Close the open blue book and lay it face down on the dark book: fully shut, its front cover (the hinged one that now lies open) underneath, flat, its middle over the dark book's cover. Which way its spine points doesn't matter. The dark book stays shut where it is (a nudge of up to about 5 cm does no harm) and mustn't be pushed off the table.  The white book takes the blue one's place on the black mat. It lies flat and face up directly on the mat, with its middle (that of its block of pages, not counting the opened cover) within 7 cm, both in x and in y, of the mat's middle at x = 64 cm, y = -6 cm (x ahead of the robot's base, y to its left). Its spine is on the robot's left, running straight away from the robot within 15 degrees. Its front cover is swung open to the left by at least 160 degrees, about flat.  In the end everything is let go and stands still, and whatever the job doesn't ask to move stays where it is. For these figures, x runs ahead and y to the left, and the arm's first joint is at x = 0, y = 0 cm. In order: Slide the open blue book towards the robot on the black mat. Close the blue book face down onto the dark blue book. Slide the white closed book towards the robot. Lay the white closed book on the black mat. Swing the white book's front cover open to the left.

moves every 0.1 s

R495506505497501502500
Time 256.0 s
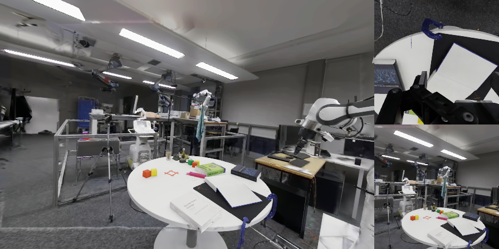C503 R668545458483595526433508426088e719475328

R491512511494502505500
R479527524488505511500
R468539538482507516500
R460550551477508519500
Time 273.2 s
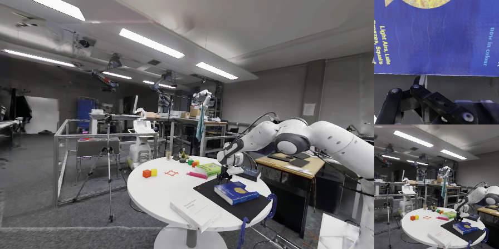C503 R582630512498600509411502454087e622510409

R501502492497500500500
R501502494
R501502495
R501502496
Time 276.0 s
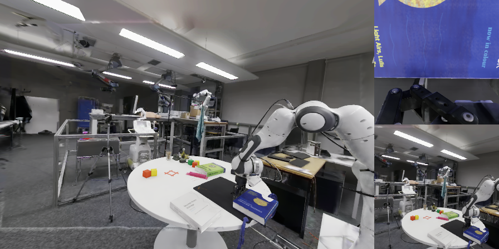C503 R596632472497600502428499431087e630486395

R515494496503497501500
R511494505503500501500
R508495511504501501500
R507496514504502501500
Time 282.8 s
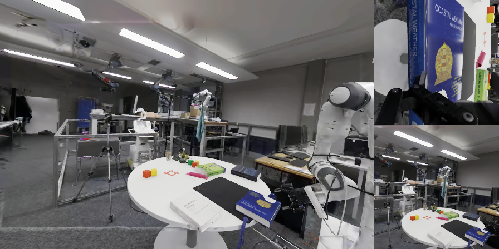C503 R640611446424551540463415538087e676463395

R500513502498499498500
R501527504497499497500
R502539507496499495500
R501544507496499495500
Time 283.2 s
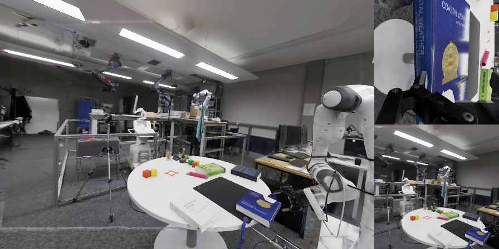C503 R640616447425553540462416540087e672466400

R500546506496498495500
R498539505497498496500
R497531505498498497500
R492523507
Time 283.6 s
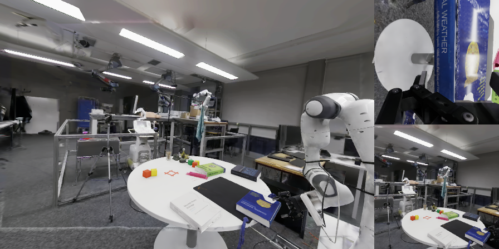C503 R640626448426556538460419542087e662473409

R487517509501499500500
R481514512502499501500
R477513513503499502500
R476513514503499502500
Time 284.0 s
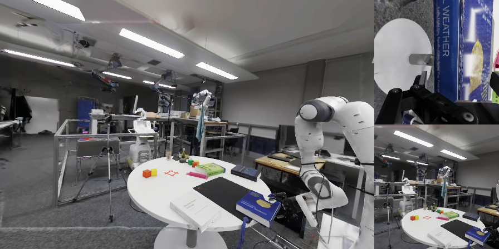C503 R636629451425554539461417541087e657477413

R476514513503499502500
R481511510503499501500
R486509508
R492505505e501505507
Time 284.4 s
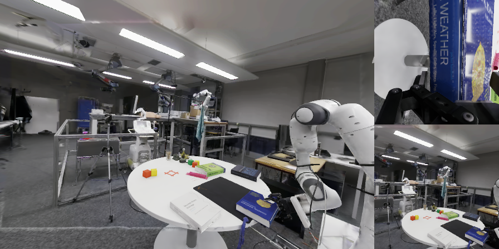C503 R631631453424552540463416540087e654481415

R496501503e505501505
R499496502502499500500
R502491502503500501500
R503482501504500502491
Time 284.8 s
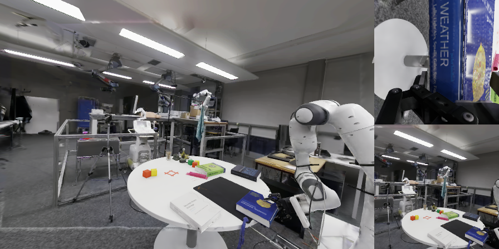C503 R630631454424552540463416539086e654481415

R504473499505499503491
R504464498506499504483
R504455497507499506489
R502449499508499508478
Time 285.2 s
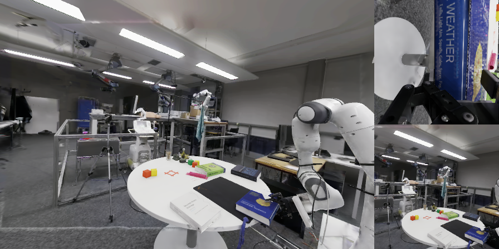C503 R632628453424550541464414537066e657478414

R500445501509499509486
R499451502509499508481
R497456503508499508491
R497465502506499506460
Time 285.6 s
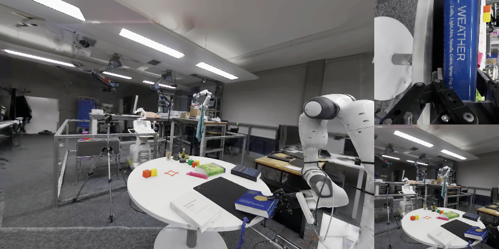C503 R633620453422545543468411533046e662474410

R496472502505499505460
R496477502505499504460
R497480501504499503460
R497482501503499503460
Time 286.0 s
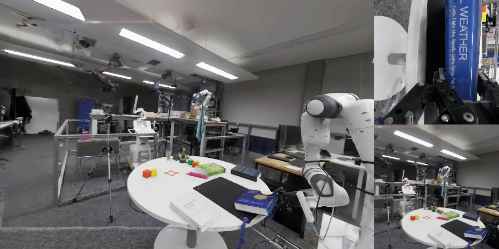C503 R633618453421543544469410532043e664472409

R497482501503499503460
R497483501503499503490
R498487500502499502460
R499492499501500501461
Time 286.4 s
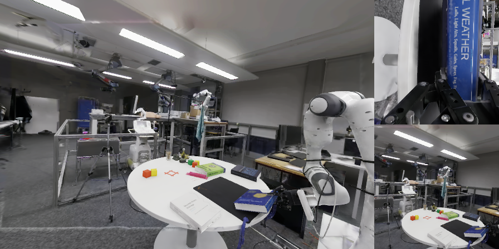C503 R633614453420541544470409530039e666471407

R499496500501500501461
R497496502501500501461
R496496503
R496496503
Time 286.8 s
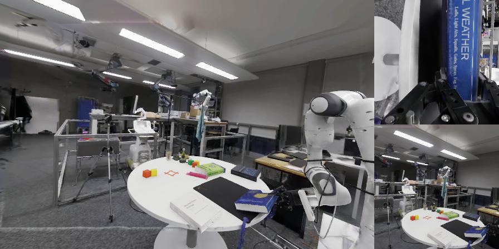C503 R633614453420541544471409530039e667470407

R497497503
R498497503
R499498503
R499498503
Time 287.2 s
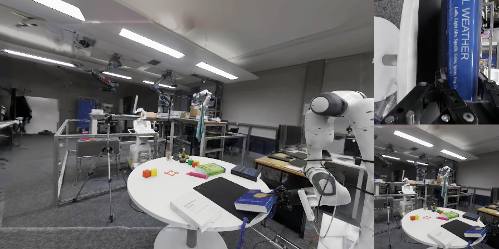C503 R632614453420540544471409529039e667470407

R499499503
R499499502
hold
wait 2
R499496502498500498490
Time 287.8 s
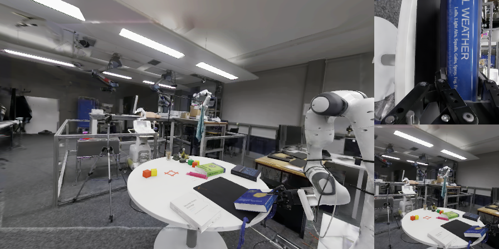C503 R632613453420540544471409529039e668469406

R497491504496500497490
R494480507492500492490
R490470510489500489490
R485457513486498485490
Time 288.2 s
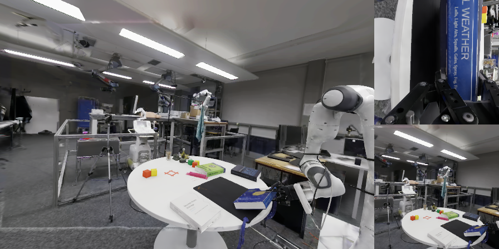C503 R631610456423549540464414536039e673464397

R481448516484497483490
R476440521483495481490
R471435526483493481490
R469439531485491479490
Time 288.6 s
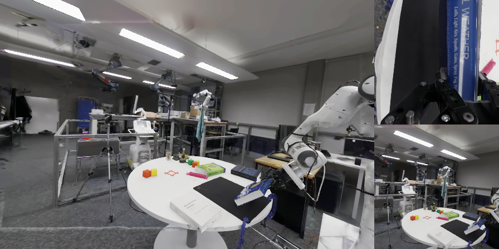C503 R625595460431568524446430545039e684458380

R469446535487489476490
R472457540492484472490
R474466544497480469490
R476473549501476467490
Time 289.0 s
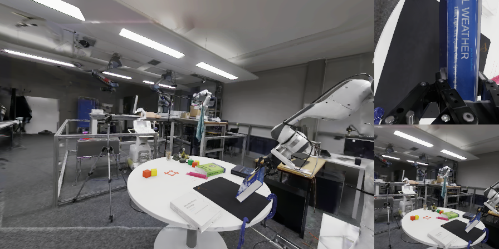C503 R620582467445583508425446539039e687458376

R477479552503472466490e461507533
R479487554504470466490e453510541
R479494555504471467490
R479501555503472469490
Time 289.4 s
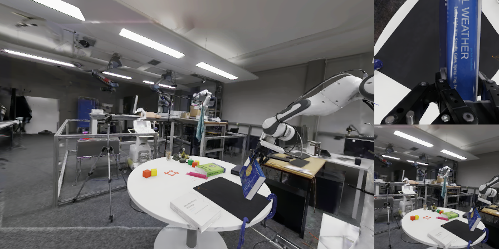C503 R618574479473596501404473509039e680459381

R479505554503473470490
R481506559504474469490
R482506564505476468490
R485506571507478466490
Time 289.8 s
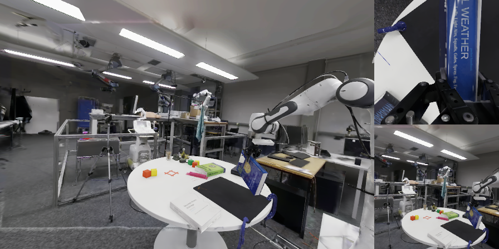C503 R620572493503600503402504483039e670463392

R488507577509480465490
R491510581511480464490e431547547
R494512583512481463490e431552544
R498515582511481463490
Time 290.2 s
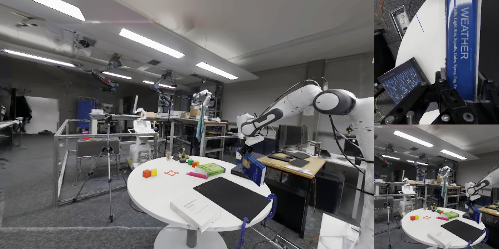C503 R624571514533593517412537469039e657471403

R499516581511480463490
R503519578509482466490
R507522576508484468490
R510525573507486470490
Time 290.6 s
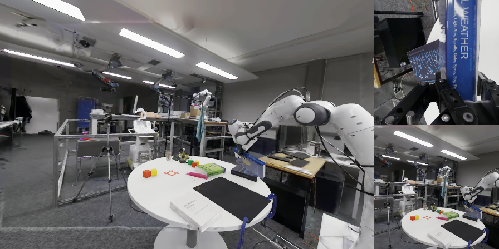C503 R632575535554578530430562464039e647484413

R512527571507486471490
R513529571507486471490
R512530572507486472490
R509533570507486473490
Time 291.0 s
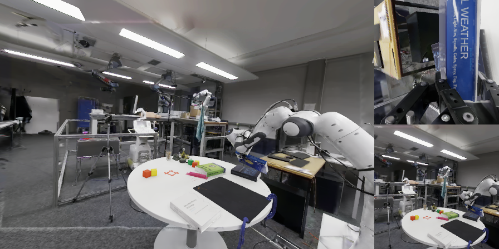C503 R644580552568563538447578465039e642498422

R505534567508485473490
R496537554508486475490
R487539542508487477490
R477535527507489482490
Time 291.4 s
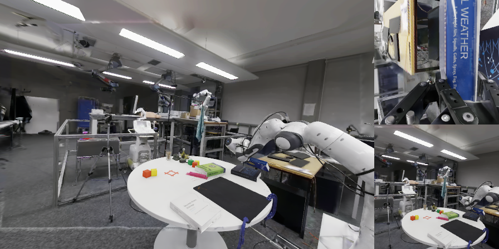C503 R653589565575549544463587467039e641513430

R470530517507491485490
R469520512506491488490
R471511509504492490490
R474505507503492490490
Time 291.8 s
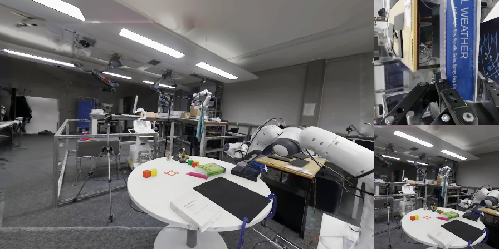C503 R651595568576545547467589469039e639520432

R476503505503493491490
R477504504502493491490
R477506503502493490490
R479509502502494491490
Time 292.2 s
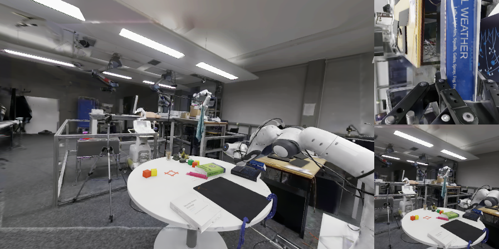C503 R648593569576541551471591470039e638521431

R486511500501496493490
R495511499500499496490
R504507500
R509501501
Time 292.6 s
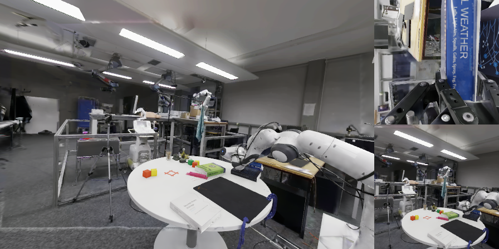C503 R644596569576537554477592469039e636526431

R508497501
R505497500
R501498499
R499500497
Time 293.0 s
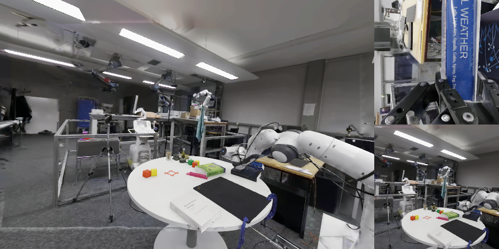C503 R646595570577536553477593470039e637526431

R498502496
R498502496
R498502496
R499501496
R500500497
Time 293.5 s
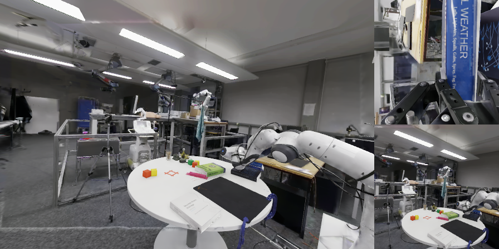C503 R645596569577537553476592470039e636526431

R501500497
R502500498
R502500498
R502501498
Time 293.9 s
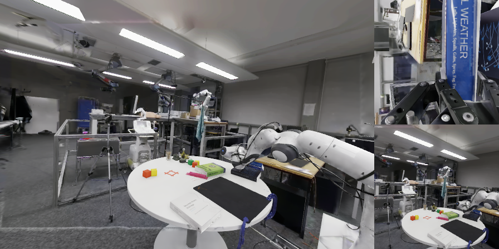C503 R645595569577537553476592470039e636526431

R501501498
hold
hold
hold
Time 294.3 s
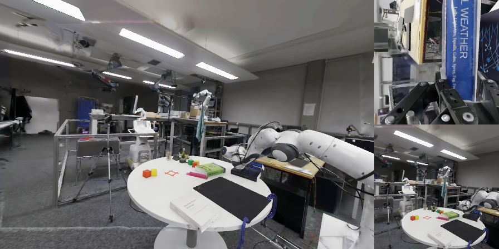C503 R645595569577538552476592469039e636525431

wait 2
R499504500
R500507500501499499490
R500514499
R499519499503499498490
R498522500504499498490
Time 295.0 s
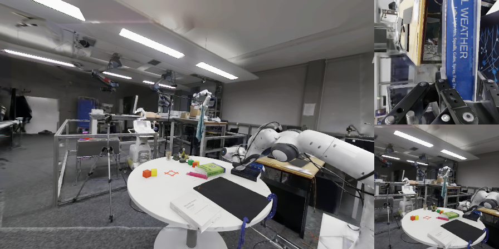C503 R646598567577538551476592468039e636526431

R497524502506499498490
R497521504506499498490
R497517506505498498490
R498515509503498499515
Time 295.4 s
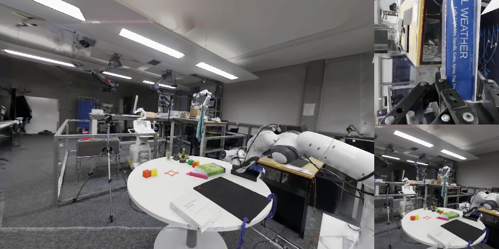C503 R646602566578536551477592469039e635528431

R499516510502498500515
R501522511500498502532
R502527512497498504525
R502534512495498506529
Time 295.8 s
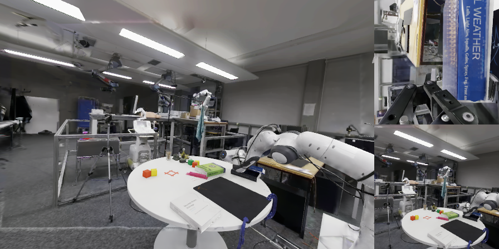C503 R647602567578537551477592469067e636528431

R502541512493498508520
R501546510492498509516
R499549509491498510507
R497548507492499509500
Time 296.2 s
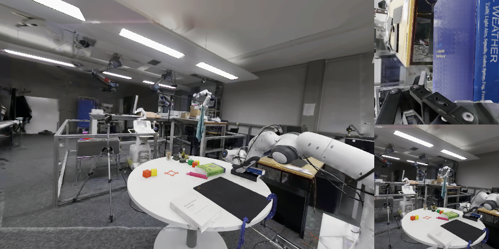C503 R648607568576544548473588462088e639530434

R496547507493499509500
R494541505495499508500
R492535503497499507500
R486526499498499506500
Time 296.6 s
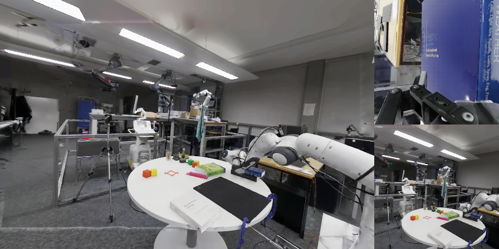C503 R648612567574549546470586458088e640532435

R480519495498499505500
R474513491499499505500
R471508487499499505500
R474507486499500504500
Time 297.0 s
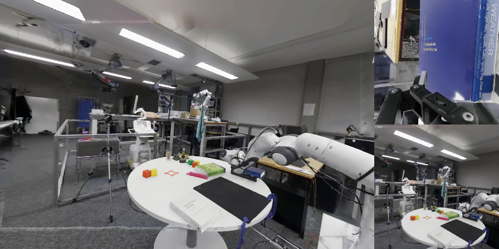C503 R642611566573549548470585458088e639531434

R480507486498501504500
R489510488498502504500
R496515491498502504500
R500523491497502504500
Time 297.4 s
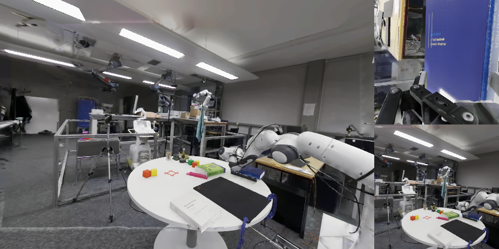C503 R638606566572549549469586459088e638529433

R502529491497501504500
R501531490497501503500
R501531491497501504500
R498527493498501504500
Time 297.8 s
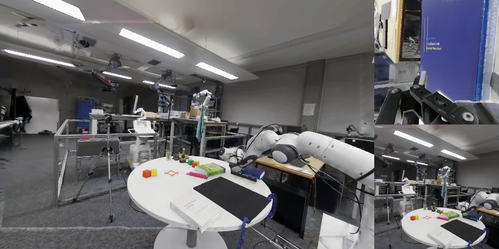C503 R639609564573551546468585457088e638529433

R496520497499500503500
R497513501
R498507503
R498502504
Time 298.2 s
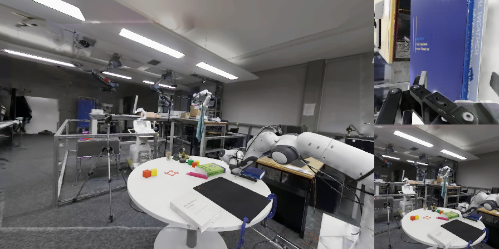C503 R638614562572553546467583456088e637530433

R499499504
R499498504
R500498504
R501499503
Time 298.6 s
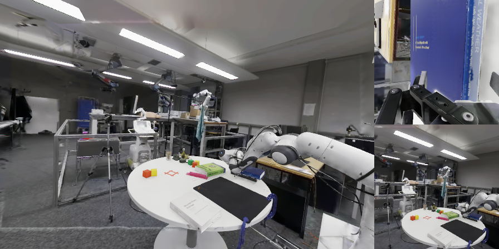C503 R638613563571553546466584457088e637530433

R501500502
hold
hold
hold
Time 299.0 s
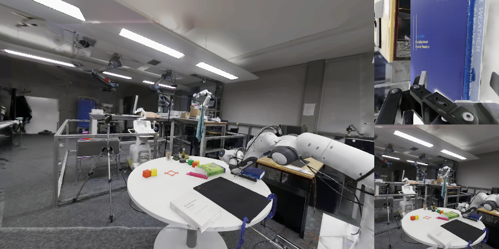C503 R638614564571553546466584457088e638531433

hold
hold
R501499499
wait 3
R499493498
R498486497
R491474492499500501500
R485464486
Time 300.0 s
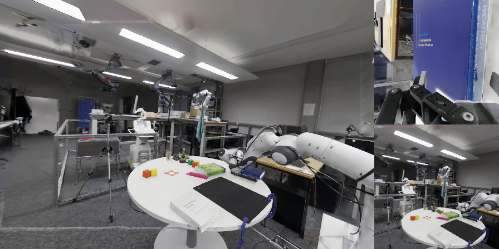C503 R637611564571552547466584458088e637530432

R469463473497499505500
R457468461495499509500
R443482446492498513500
R434493436490497516500
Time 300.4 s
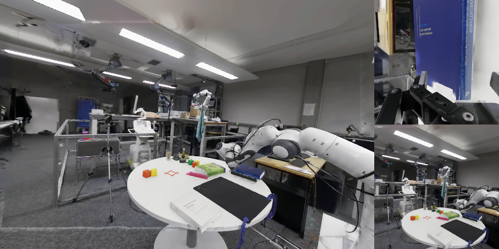C503 R622603558565559548459580456088e634521428

R428501430490496518500
R426505429490496519500
R426507430491496520500
R426507432492496521500
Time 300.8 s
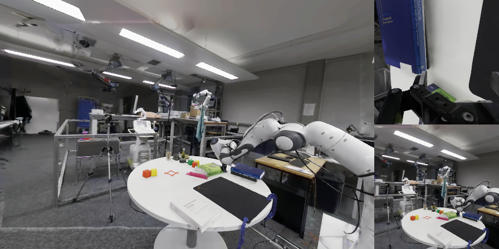C503 R597604540551574544448568448088e630512421

R426507433492496521500
R426506434492496521500
R426505434492496521500
R425504435493496521500
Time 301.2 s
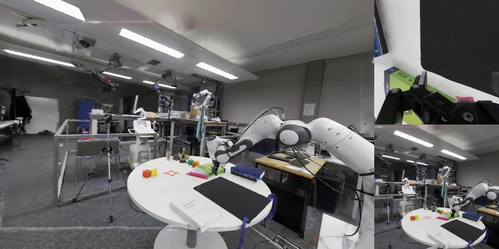C503 R573607523533586540438551441088e628507416

R425504435493496520500
R425504435493496520500
R425504435493496520500
R425504436493496520500
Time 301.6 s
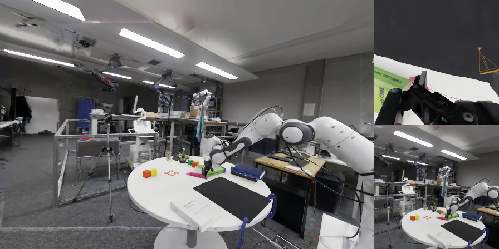C503 R548610506513593535431534435088e626506412

R425504436493496520500
R424504437493496520500
R424506439494497520500
R423509440494497519500
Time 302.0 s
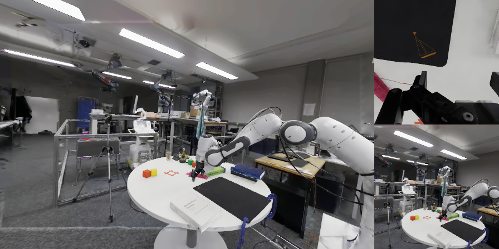C503 R525611488492596528429515431088e624507410

R425514445495497517500
R427518450496497515500
R434523460497498511500
R441526467499499508500
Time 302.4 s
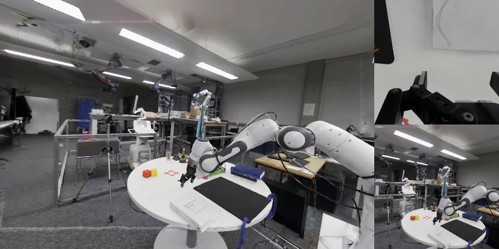C503 R506616473480595523430503429088e619515407

R453524477500500505500
R463520483500500503500
R476512490
R485504495
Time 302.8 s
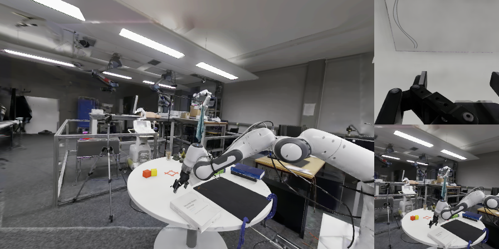C503 R497622469477594523430500428088e615526405

R490499497
R494497497
R495497495
R496499494
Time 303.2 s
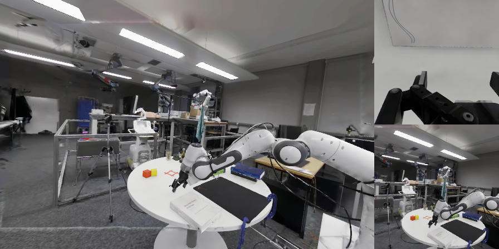C503 R495622469476594524430500429088e614528405

R498500494
R499501496
hold
hold
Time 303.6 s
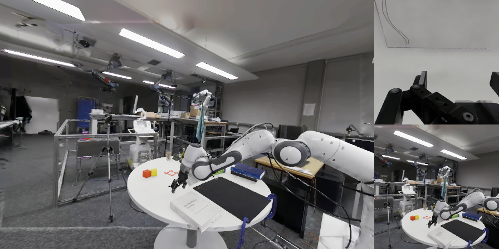C503 R495622468476594523430500429088e614529405

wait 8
R502504501
R502508501
R503516500500501499500
R504523500
R506524497498501499500
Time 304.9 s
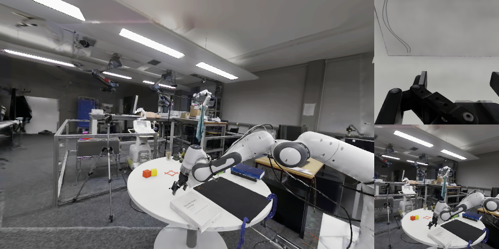C503 R496626468478595522429500429088e614530405

R506522496498501498500
R509514491497500497500
R512508486495500496500
R517503481493500494500
